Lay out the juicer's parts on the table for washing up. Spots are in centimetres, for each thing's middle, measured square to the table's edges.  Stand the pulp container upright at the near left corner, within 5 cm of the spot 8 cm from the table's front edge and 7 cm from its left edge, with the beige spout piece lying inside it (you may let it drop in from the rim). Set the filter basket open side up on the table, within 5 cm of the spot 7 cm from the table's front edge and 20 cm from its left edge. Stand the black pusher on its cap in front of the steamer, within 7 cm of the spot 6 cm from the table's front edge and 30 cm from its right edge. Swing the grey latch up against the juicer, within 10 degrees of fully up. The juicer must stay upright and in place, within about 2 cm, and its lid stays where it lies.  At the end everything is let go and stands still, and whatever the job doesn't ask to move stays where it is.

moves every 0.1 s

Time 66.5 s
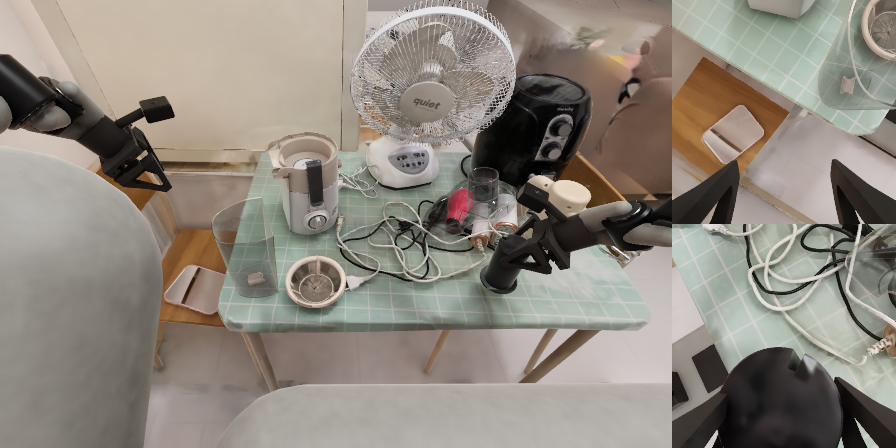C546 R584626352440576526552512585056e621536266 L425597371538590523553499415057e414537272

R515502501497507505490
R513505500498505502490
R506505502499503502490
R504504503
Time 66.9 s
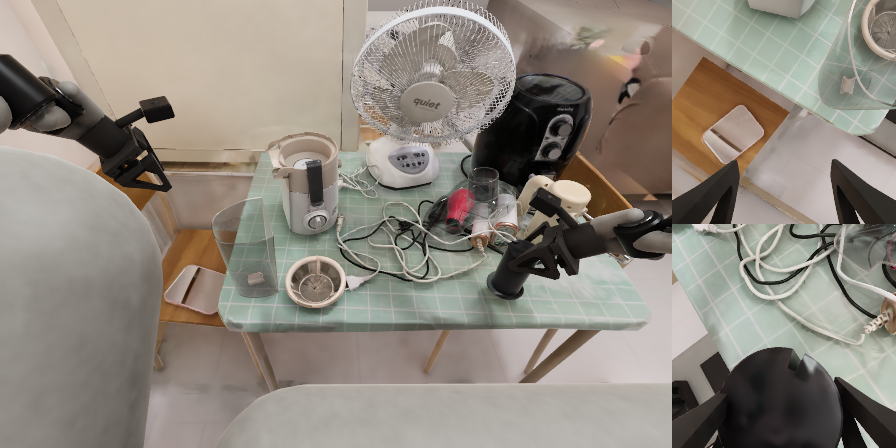C546 R589629350440575526557517580056e621538266 L425597371538590523553499415057e414537272

R505505503500502501490
R502502503
R501503504
R499504504
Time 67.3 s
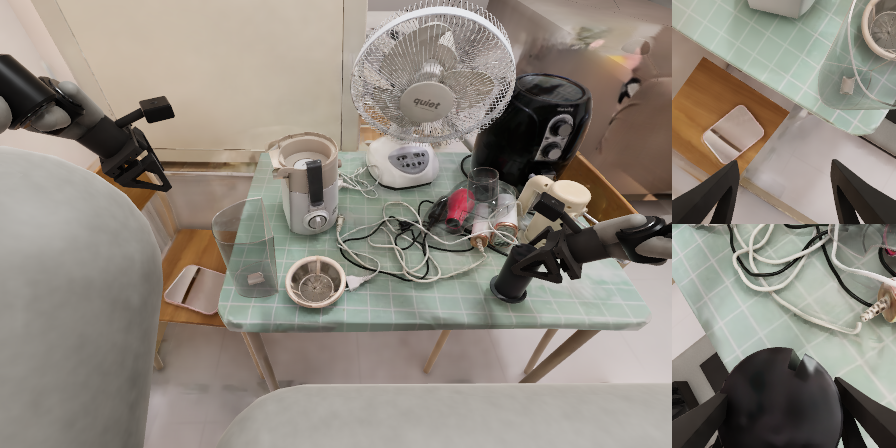C546 R591632350440575527558518579056e621539266 L425597371538590523553499415057e414537272

R499504504
R499501503
R500498504
R500497505
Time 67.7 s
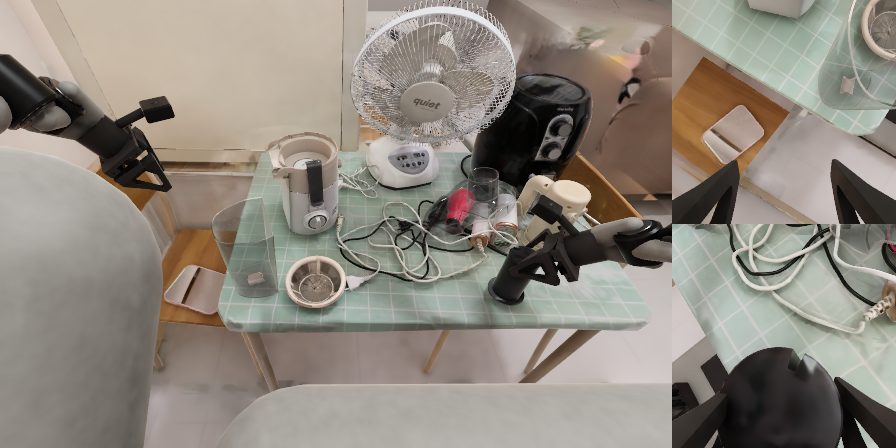C546 R590633350439575527558519579056e621540266 L425597371538590523553499415057e414537272

R500497505
R500497505
R500498503
hold
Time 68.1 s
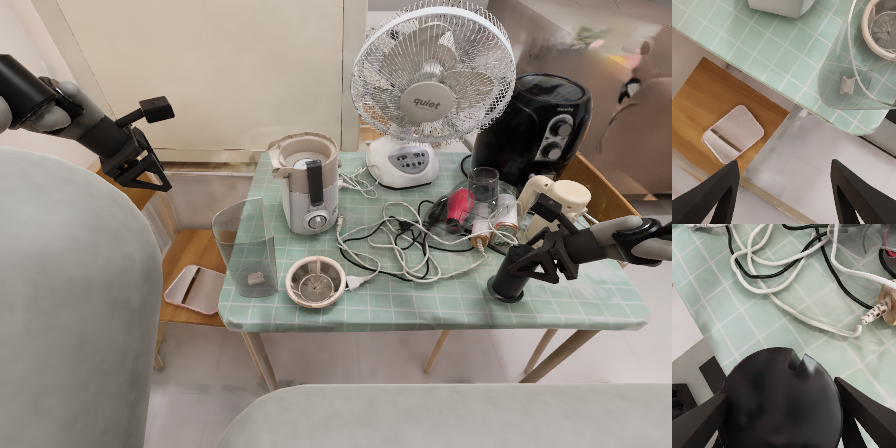C546 R590632351439574527558518579056e621540267 L425597371538590523553499415058e414537272

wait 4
R500504500
R501508499500501501490
R499512498
R499514498501500501490
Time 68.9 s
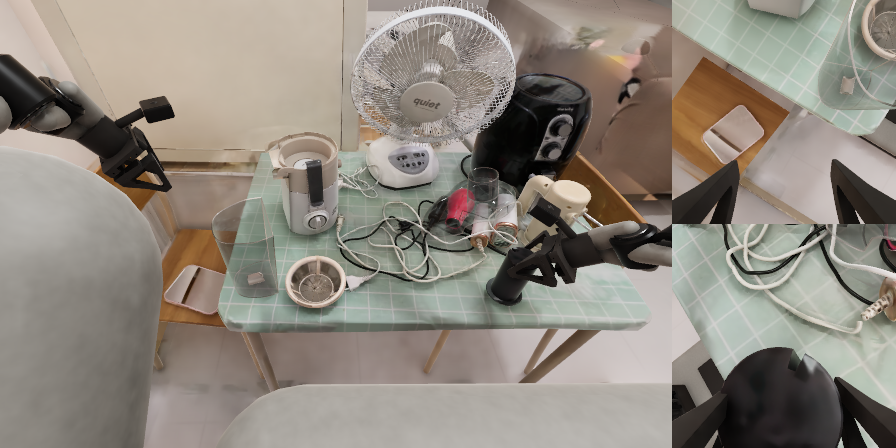C546 R590636351439574528558518579056e620542267 L425597371538590523553499415058e414537272

R498510500
R499507500
R500503500
R500502501
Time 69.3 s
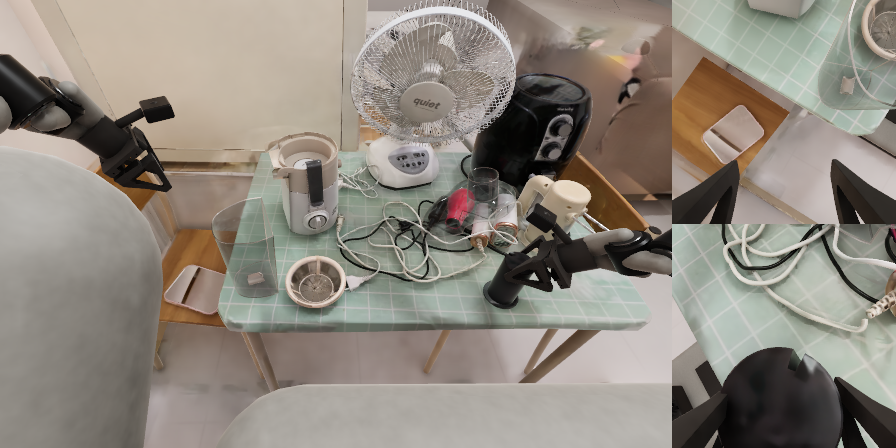C546 R590638351438573528558518580056e620544268 L425597371538590523553499415058e414537272

R500501500500500500528
R500500500500500500528
R500500499500500500526
R500500499500500500507
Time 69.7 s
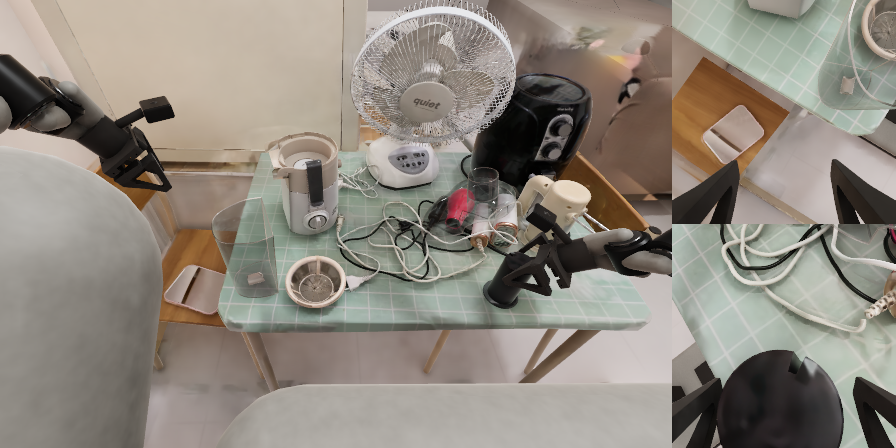C546 R590638351438573528558518580082e620544268 L425597371538590523553499415058e414537272

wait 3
R501494499
R502488499
R505474497
R510461496
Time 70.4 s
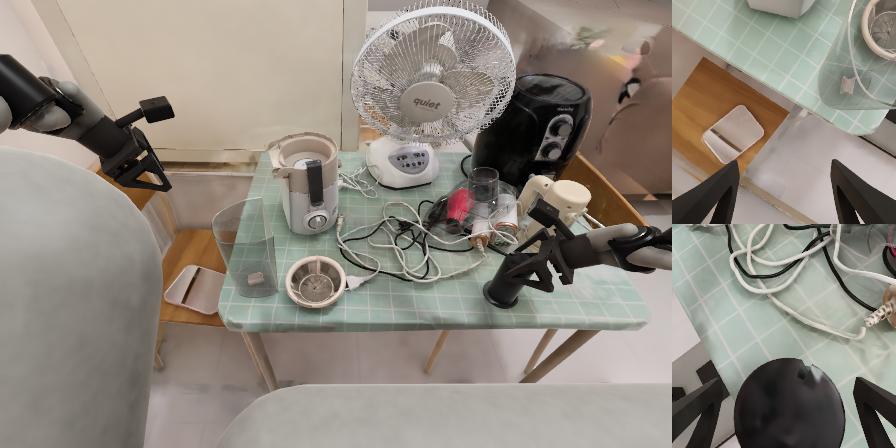C546 R590633351438573529557517580082e621541266 L425597371538590523553499415058e414537272

R520455493
R525455489
R522469488
R515480491
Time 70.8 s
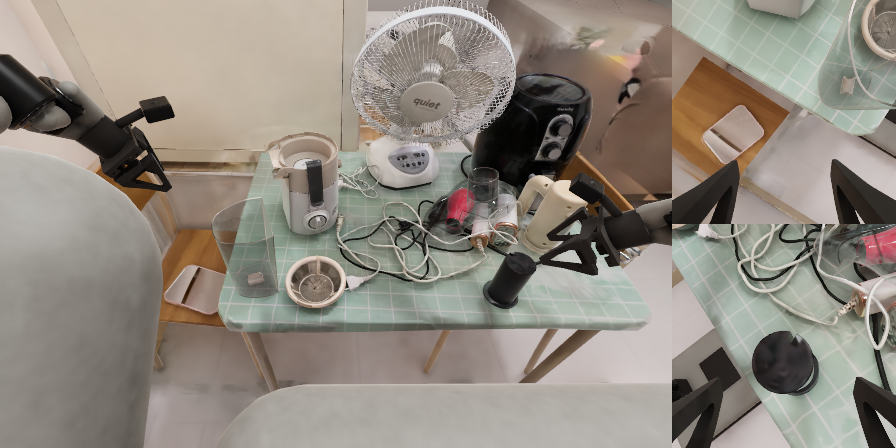C546 R600618348440574530559516580082e622529261 L425597371538590523553499415058e414537272

R505491494
R499497495
R497499496
R496499497
